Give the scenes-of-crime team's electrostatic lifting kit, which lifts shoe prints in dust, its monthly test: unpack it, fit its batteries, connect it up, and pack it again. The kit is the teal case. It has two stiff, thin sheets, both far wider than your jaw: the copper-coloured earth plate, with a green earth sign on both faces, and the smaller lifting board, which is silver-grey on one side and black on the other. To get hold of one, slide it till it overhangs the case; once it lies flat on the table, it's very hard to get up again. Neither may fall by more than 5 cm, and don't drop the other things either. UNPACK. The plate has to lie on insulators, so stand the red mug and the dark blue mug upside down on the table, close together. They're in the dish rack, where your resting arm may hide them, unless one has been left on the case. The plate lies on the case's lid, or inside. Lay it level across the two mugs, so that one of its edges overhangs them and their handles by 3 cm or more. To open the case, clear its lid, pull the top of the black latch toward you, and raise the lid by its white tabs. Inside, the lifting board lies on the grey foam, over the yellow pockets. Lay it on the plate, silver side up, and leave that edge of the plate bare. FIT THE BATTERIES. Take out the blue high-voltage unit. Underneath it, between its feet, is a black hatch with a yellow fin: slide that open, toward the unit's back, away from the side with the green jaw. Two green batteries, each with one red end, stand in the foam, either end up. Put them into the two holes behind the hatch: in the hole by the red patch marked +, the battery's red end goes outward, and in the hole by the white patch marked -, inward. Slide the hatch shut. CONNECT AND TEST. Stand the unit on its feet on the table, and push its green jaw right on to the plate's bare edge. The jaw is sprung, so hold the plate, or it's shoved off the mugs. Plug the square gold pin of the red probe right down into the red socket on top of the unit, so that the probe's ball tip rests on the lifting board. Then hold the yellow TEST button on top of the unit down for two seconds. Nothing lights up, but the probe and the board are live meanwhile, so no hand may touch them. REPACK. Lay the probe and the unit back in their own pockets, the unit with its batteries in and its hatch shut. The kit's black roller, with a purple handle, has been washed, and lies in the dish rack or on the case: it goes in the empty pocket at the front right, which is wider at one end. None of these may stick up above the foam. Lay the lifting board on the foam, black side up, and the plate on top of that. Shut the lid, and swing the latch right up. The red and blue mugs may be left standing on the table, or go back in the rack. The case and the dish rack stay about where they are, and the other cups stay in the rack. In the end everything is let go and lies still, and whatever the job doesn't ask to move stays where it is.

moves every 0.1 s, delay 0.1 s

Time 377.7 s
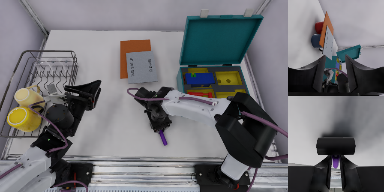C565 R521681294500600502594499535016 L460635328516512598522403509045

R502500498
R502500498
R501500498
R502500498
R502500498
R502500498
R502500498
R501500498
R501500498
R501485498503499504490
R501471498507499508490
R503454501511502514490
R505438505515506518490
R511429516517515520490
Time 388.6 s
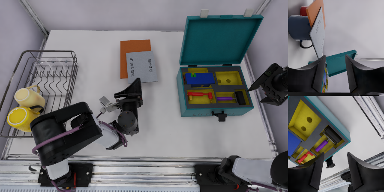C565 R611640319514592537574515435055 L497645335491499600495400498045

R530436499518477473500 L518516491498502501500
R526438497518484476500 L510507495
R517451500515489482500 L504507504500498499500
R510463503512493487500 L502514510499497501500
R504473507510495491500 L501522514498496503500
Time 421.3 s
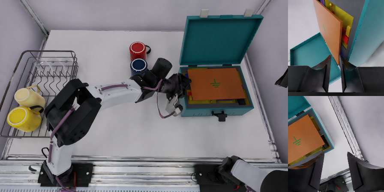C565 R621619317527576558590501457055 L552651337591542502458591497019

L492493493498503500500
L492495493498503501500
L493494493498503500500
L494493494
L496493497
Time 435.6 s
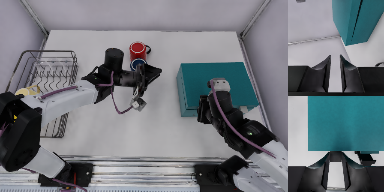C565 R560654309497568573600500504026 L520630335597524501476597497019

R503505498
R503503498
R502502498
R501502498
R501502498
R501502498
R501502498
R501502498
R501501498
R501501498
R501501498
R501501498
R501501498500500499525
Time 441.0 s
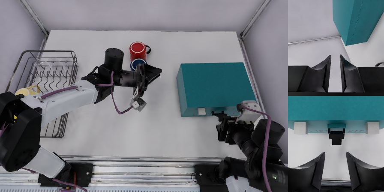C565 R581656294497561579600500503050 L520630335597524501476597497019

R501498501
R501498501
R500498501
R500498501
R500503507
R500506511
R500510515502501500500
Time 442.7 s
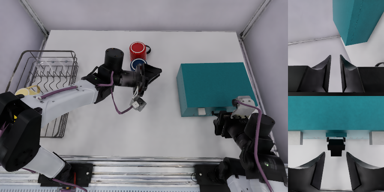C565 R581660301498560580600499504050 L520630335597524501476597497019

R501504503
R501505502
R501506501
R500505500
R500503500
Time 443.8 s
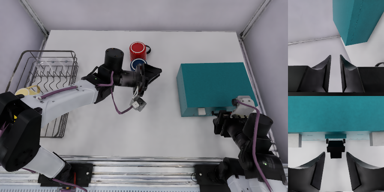C565 R581661301499559581600499502050 L520630335597524501476597497019

R500501500500499500460
R500500500500499500472
R499500500500499500487
R499500500500499500487
R499500500500499500487
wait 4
R499498501492499500490
R499496502484499500490
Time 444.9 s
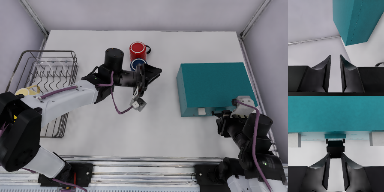C565 R581661301499559581600499502024 L520630335597524501476597497019

R500494503476500500490
R500493504473500499490
R500493504474500498490
R501493504475501498490
R500493505477501498490
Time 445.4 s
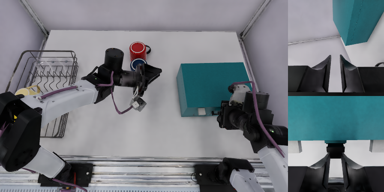C565 R581660302498582557600500503024 L520630335597524501476597497019

R500494506480501498490
R500494506486501499490
R500495507490501499490
R500496508492500499490
R500496510492500499490
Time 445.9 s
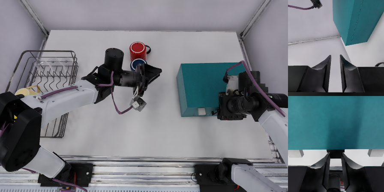C565 R581659304499594535600500503024 L520630335597524501476597497019

R499496511494500499490
R499497510
R499497510
R499497510503501500490
R499496510503501500490
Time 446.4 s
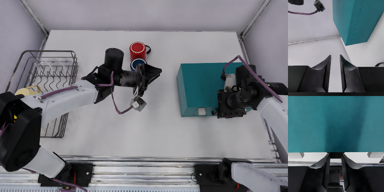C565 R581659304499597525600500503024 L520630335597524501476597497019

R499497510503501500490
R500496510503501500490
R500496510503501500490
R500496510503501500490
R500496510503501499490
R500497510503501499490
R500497510503501499490
R499496510503501500490
R499496510503501500490
R499497510503501500490
R500497510503501500490
R500497507503501500523
R500496504503501500523
R500496503503501499520
R500496500
R500497496
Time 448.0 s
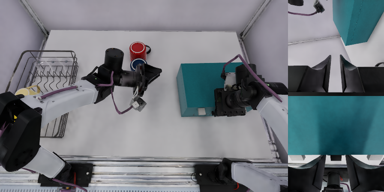C565 R581659306498596528600501503046 L520630335597524501476597497019

R500497495
R500497494
R500497494
R501497494
R501498494
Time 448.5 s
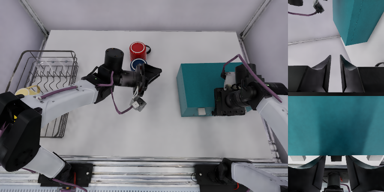C565 R581658306499596529600500503046 L520630335597524501476597497019

R501499494
R501501495
R500501496
hold
hold
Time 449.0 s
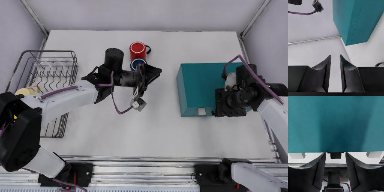C565 R581658305500596528600500502046 L520630335597524501476597497019

hold
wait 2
R500482495
R500464490
R499444489
R498430493
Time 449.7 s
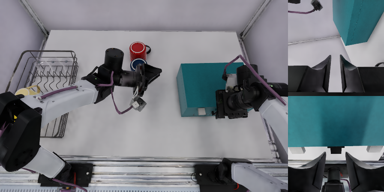C565 R581654303500596527600500502046 L520630335597524501476597497019

R497428492
R496432488
R497456487496500501500
R499479489494501501500
R500497490494501500500
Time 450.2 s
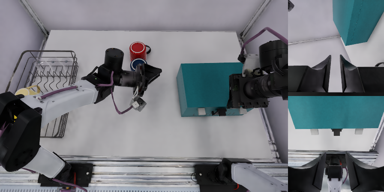C565 R580629302500594533600499503046 L520630335597524501476597497019

R500499495496501500500
R500498500
R500497503
R500497504
R500497504
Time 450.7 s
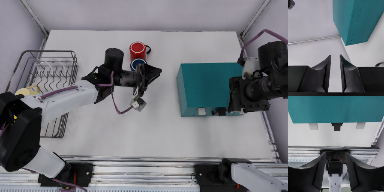C565 R580629300500596528600500502046 L520630335597524501476597497019

R500497503
R500498502
hold
hold
hold
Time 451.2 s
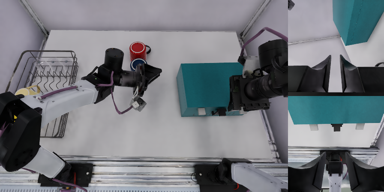C565 R580628300500596528600500502046 L520630335597524501476597497019

hold
hold
hold
hold
hold
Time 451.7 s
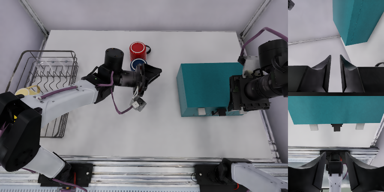C565 R580628300500596528600500502046 L520630335597524501476597497019

hold
hold
hold
hold
hold
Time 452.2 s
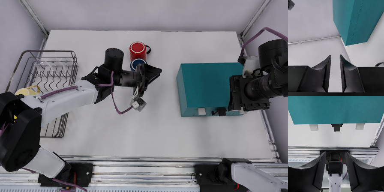C565 R580628300500596528600500502046 L520630335597524501476597497019

done
